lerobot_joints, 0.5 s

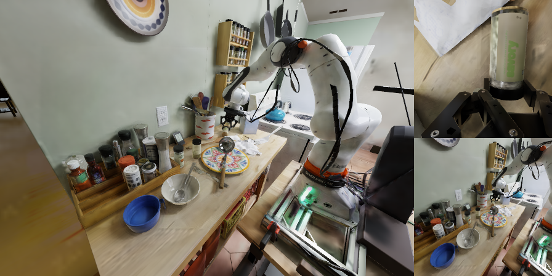R joints -20 35 0 -102 19 136 19, 626 -188 29, 7 21 -98, 80 57 18, 50. Camera 7 633 457, 63 -63 -45, -69 -73 5
{"j1.pos": -20.2, "j2.pos": 35.2, "j3.pos": 0.3, "j4.pos": -102.2, "j5.pos": 19.4, "j6.pos": 136.3, "j7.pos": 18.7, "grip.pos": 56}

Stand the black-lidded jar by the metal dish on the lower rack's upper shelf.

{"j1.pos": -20.7, "j2.pos": 21.7, "j3.pos": -0.6, "j4.pos": -114.0, "j5.pos": 19.6, "j6.pos": 134.0, "j7.pos": 17.3, "grip.pos": 11}
